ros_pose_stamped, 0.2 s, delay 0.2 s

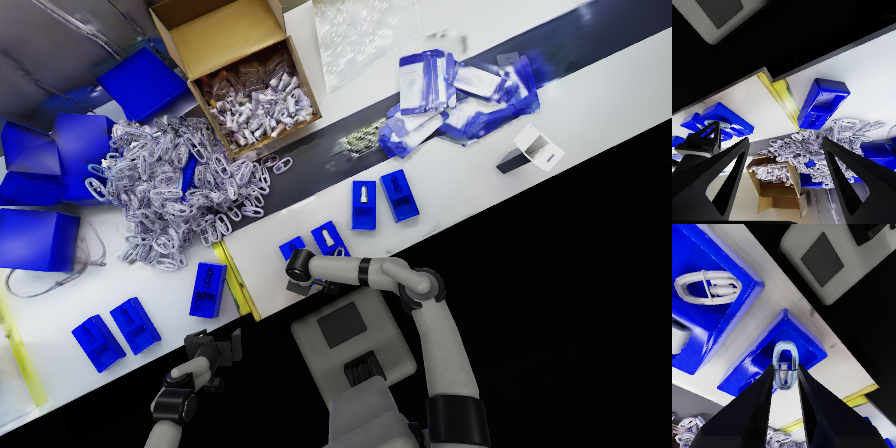R 377 -2 55, 1 1 -100, -71 71 0, 27. L 335 254 175, 34 -16 -93, 42 91 0, 89. Camera 380 -109 1079, 10 -5 -99, -44 -90 0
right_pose: {position: {x: 0.3775, y: -0.0019, z: 0.0549}, orientation: {x: -0.383, y: 0.924, z: 0.003, w: 0.006}}
right_gripper: {position: 0.0272}
left_pose: {position: {x: 0.3346, y: 0.2539, z: 0.1751}, orientation: {x: 0.210, y: 0.959, z: -0.041, w: 0.187}}
left_gripper: {position: 0.0887}

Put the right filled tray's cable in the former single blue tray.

right_pose: {position: {x: 0.3771, y: -0.0038, z: 0.0441}, orientation: {x: -0.385, y: 0.923, z: 0.002, w: 0.004}}
right_gripper: {position: 0.0226}
left_pose: {position: {x: 0.3346, y: 0.2536, z: 0.1751}, orientation: {x: 0.210, y: 0.959, z: -0.041, w: 0.188}}
left_gripper: {position: 0.0900}
